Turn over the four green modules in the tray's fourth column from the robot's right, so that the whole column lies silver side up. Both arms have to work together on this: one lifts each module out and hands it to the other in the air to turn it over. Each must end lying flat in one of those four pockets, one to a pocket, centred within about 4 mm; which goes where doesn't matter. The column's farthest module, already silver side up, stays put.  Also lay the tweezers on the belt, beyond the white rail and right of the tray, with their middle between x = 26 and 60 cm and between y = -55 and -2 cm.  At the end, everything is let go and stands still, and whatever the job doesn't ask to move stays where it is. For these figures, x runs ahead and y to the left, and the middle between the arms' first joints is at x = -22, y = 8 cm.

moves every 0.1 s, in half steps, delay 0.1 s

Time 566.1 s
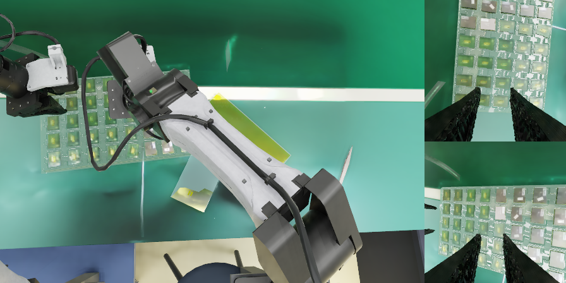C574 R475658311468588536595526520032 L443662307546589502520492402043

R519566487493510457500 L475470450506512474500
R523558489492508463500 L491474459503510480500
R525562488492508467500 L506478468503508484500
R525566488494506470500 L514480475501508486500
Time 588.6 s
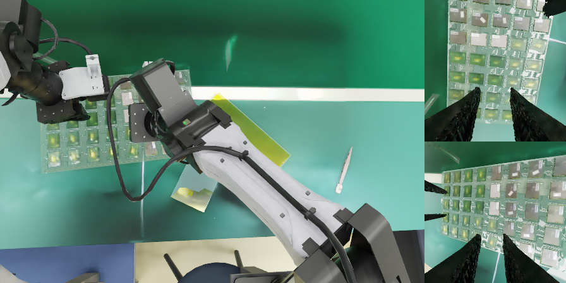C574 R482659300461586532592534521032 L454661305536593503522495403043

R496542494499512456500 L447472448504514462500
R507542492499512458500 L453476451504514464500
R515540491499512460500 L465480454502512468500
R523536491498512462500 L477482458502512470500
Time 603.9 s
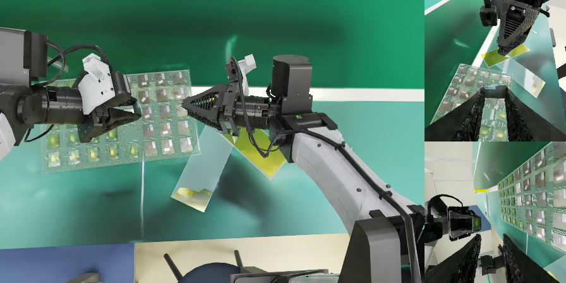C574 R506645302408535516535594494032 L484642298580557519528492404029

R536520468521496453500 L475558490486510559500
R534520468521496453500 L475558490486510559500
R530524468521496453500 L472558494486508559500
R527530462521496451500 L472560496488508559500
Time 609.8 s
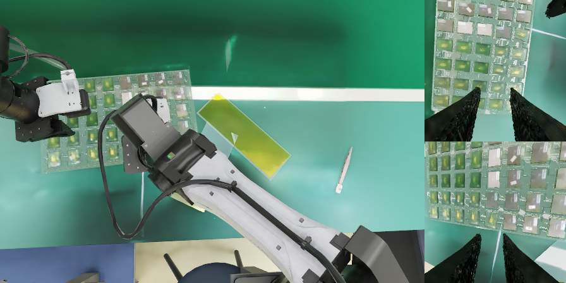C574 R483663286470591529595525520032 L449660296542591503522493403043

R492522524510512469500 L466484468504516468500
R498520524508512470500 L475486476504514472500
R505514522508510476500 L489486483506512476500
R505518522507510480500 L505484488505510480500
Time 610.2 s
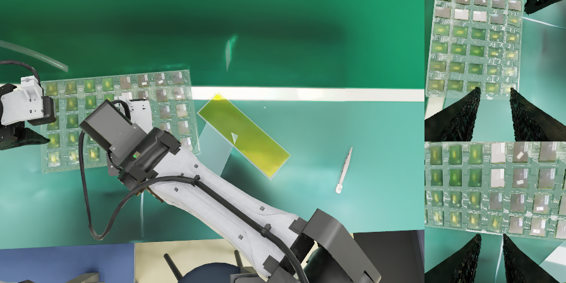C574 R479666286481593530597514519032 L439659292550586501519491402043

R507524520507508482500 L517484491505508484500
R503528520507508482500 L518486495505506486500
R501526520507506484500 L516488495505504486500
R499520522509506487500 L516488495505504486500
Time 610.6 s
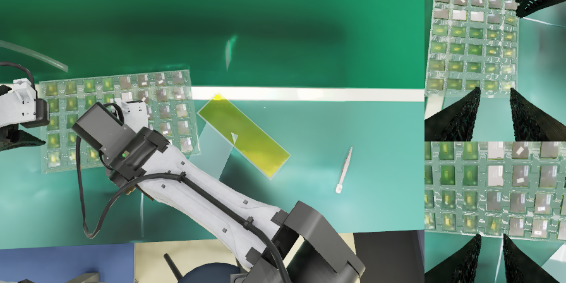C574 R479669286486594530598508518032 L438659291552585501516491402043

R499518522509506489500 L516488495503504486500
R496518524509506489500 L514490495503502488500
R496516524509506489500 L508492497501500492500
R498512524509506491500 L504496498
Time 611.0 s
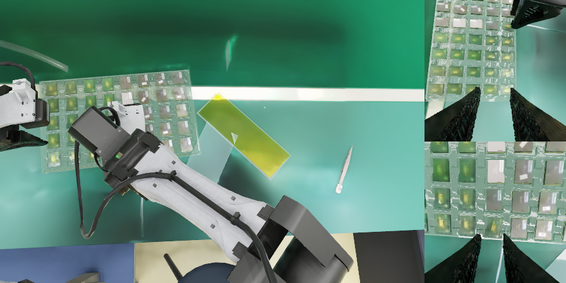C574 R478672286489595530598505518032 L440658291556583501514492401043

R501506522511506491500
R501502522510506493500
R501502522508506493500
R501504522508506493500
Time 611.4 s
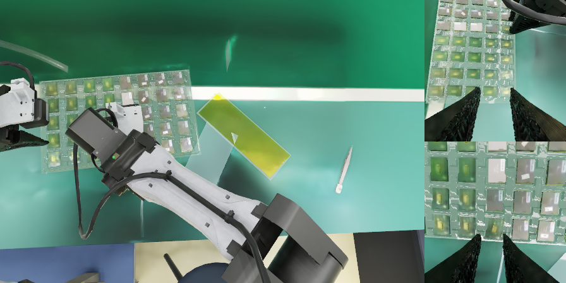C574 R478673286490595531598504518032 L441657291558582502514492401043

R502504524508506493500
R505504518506504494500
R505502510504502496500
R504500506
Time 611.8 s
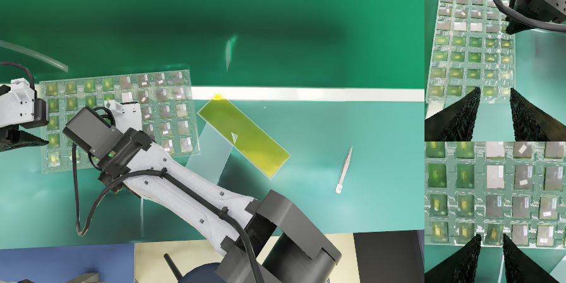C574 R478673288493594533599502517032 L441657291558582502514492401043

R502500506
hold
hold
hold
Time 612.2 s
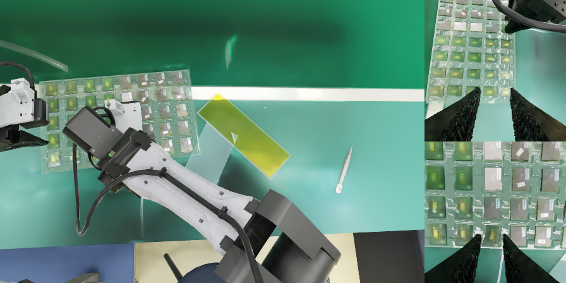C574 R478673289494594534599501516032 L441657291558582502514492401043

hold
R500506500498500498500
R500512498
R500516496496500496500
R504520496496500496500
R504518496
R504510496
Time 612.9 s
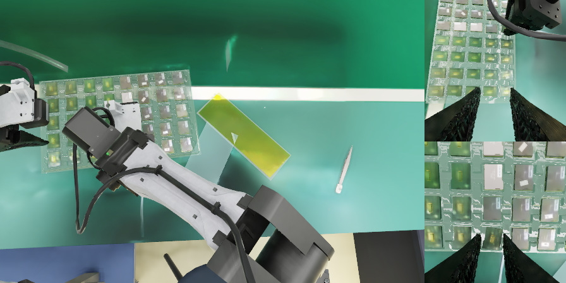C574 R478676289495594533599499516032 L441657291558582502514492401043

R502506498
R502504498
R502504498
R502504498
R502504498
R502504498
R502504498
R502504498
R502504498
R502504498498500498484
R502504498498500498484
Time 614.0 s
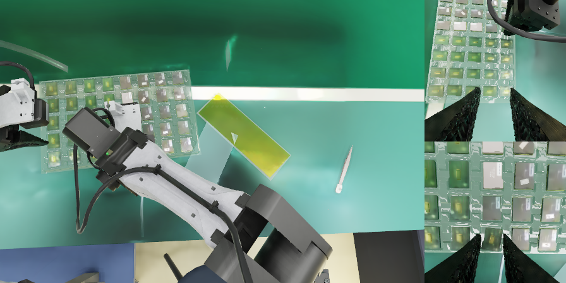C574 R478676289496594533599499516028 L440657291557582501514492401043

R502504498498500498491
R502504496498500498492
R502504496498500498492
R502504498498500498492
R502504498
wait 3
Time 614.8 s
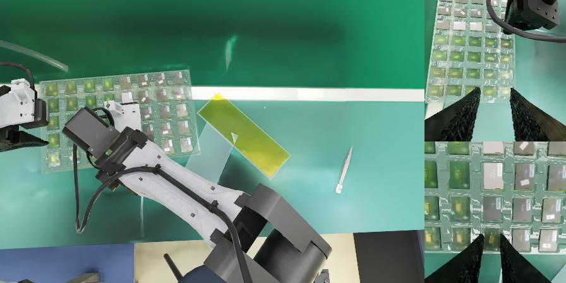C574 R478676289496594533599499516024 L440657291557582501514492401043

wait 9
R498488502502500504490 L520488501503498490500
R496472504504500506490 L542474501503496480500
R492452505507500510490 L560462504504492472500
R488432507511500515490 L572450509508490466500
R488416507506500526490 L579442513510490463500
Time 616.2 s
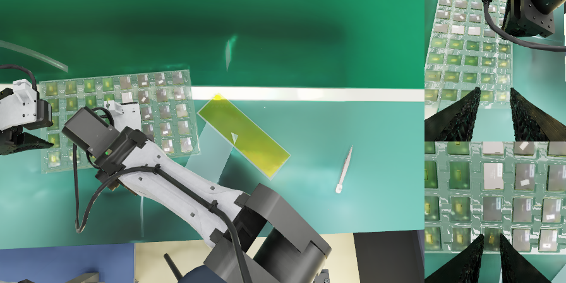C574 R478676289496594533599499516024 L445657289563577501516488402043

R490398507504500538490 L579438515513490461500
R488388505499500552490 L577440521515490459500
R494390506494502560490 L575444521515488459500
R488400507492500566490 L573444523515488459500
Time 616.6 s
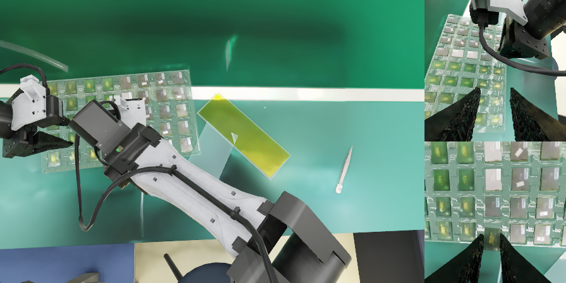C574 R479670289487594530599510514024 L454652289573568504519485403043

R480406505492498570490 L571444525517488459500
R474406504491496574490 L568444528519488459500
R470400506493496576490 L566444528519488459500
R469394508497494578490 L564444528519490459500
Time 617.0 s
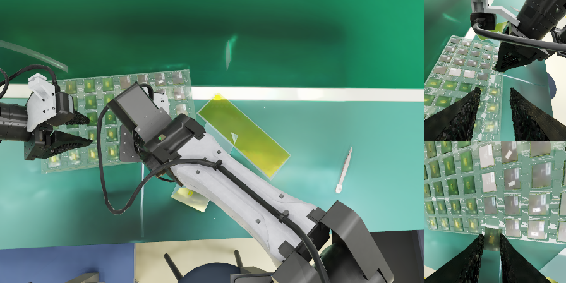C574 R482666289466592521594533507024 L464649290583555509522483404043

R469392510499494578490 L562444530519490457500
R473390508499494578490 L556446530519490459500
R475388510501494580490 L552448529521490459500
R479386511501494580490 L546446531522492463500
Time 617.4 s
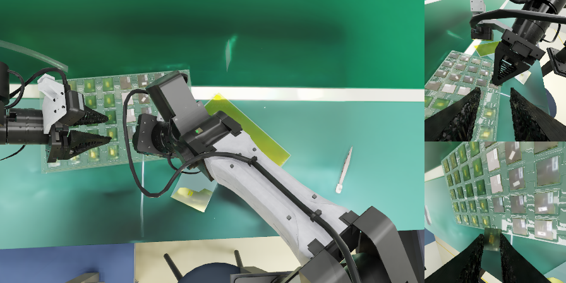C574 R483661291443581515582557498024 L472647290590542515525479406043

R481384511503494580490 L540446531522494467500
R483382513505492580490 L534446530524496471500
R485380511507492579490 L530448526524498473500
R489380513507492579490 L529448524524500475500
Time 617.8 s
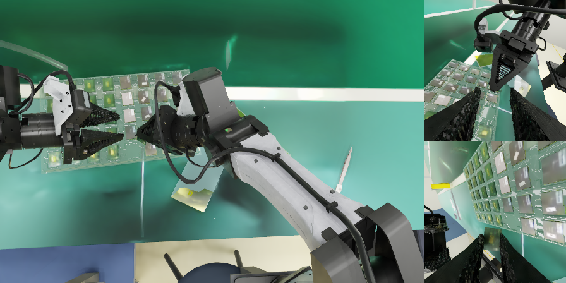C574 R485658293423563511562577487024 L477646292593532520529476407043

R495380512509492579490 L527448522524502475500
R499384512509490577490 L525448520523502477500
R503392510509490575490 L523448518525502480500
R505402508510490569490 L523448516527504482500
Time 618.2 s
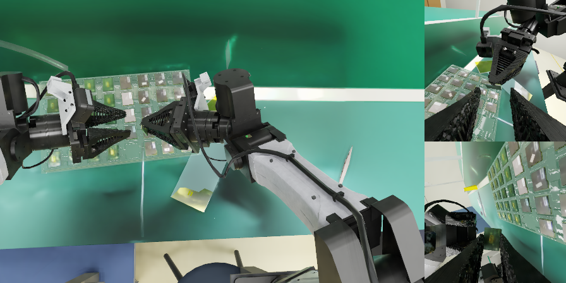C574 R486651296408538512535591478024 L480645293594524524530473409043

R510410503510488563490 L523446514527504484500
R512408501514488557490 L523446512527504484500
R514406499519490553490 L521450509527504484500
R509410491524490540490 L525454512525506488500
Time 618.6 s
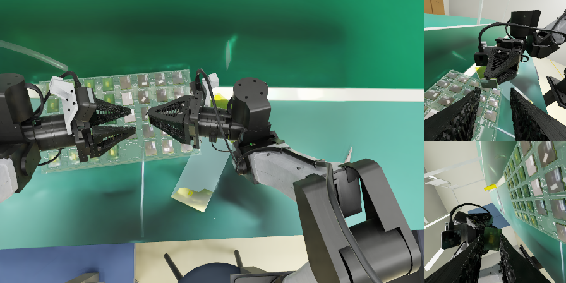C574 R488649300402515513510594468024 L482644294595518527531472409043

R505416482526490528490 L529456512525506492500
R501420480531490518490 L529464512522508493500
R503436480527490514490 L527476510518506495500
R503448482525492510490 L523482512516504497500
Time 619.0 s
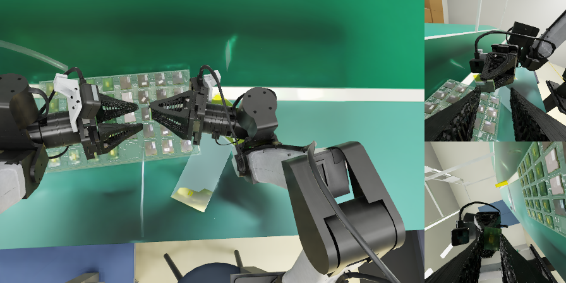C574 R489644301401504512500595469024 L485640295596513526528475408043

R503456482524492508490 L523484512516502499500
R503464486520496505490 L523484512516500499500
R505470490516498505490 L517486513516498499500
R502474494512500503490 L511488513516498499500
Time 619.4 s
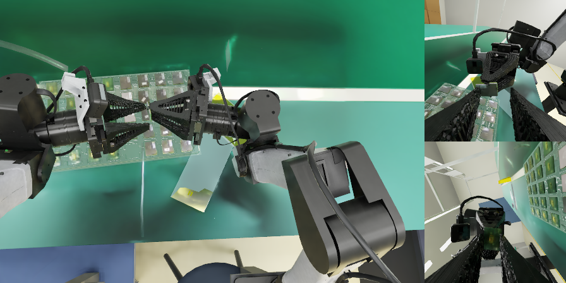C574 R489642299400500509498596474024 L488640295596511524526474407043

R502476498510500503490 L505488512516498499500
R500480500508500501490 L505488512516500501500
R500490500 L505488510516500501500
L505488510516500501500
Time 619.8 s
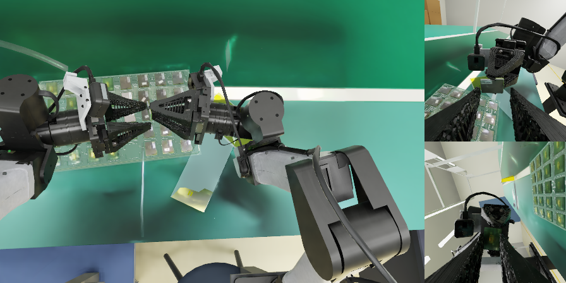C574 R489638298400499509497598479024 L489640296596511525527474407043

R500504502 L505488510516500501500
R500506502 L503488510514500501500
R500506502 L501488508512500501500
R500506502 L499490508510500501500
